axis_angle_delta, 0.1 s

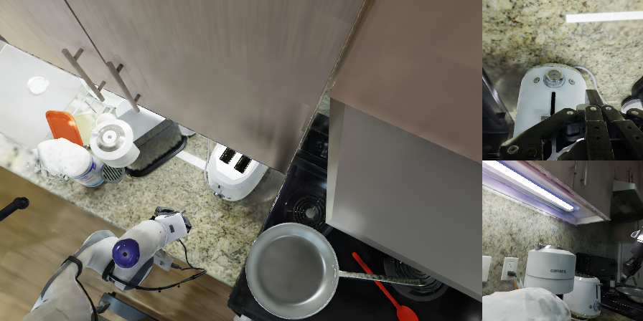R 623 -73 222, 47 -6 -88, 10 99 -1, 0. Camera 532 -320 1462, 26 11 -96, 41 -91 0

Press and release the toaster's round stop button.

position: 5.1 -3.4 -5.8; rotation: -0.06 -0.88 -0.47 5.1; gripper: 0.0
